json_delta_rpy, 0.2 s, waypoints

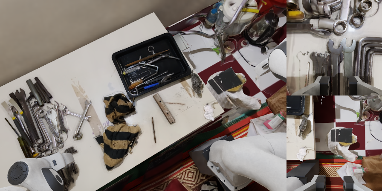R 219 -573 297, -2 0 -100, -6 -100 0, 23. L 332 368 55, 0 -1 -100, -3 -100 1, 22. Camera 170 18 1015, 26 -15 -95, -50 -87 0

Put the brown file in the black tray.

{"right": {"position": {"x": -0.4, "y": 0.4, "z": 0.2}, "rotation": {"roll": 0.3, "pitch": -0.5, "yaw": 0.0}}, "left": {"position": {"x": 2.7, "y": 3.7, "z": -15.0}, "rotation": {"roll": -0.1, "pitch": 0.8, "yaw": -0.7}, "grip": 0.30}}
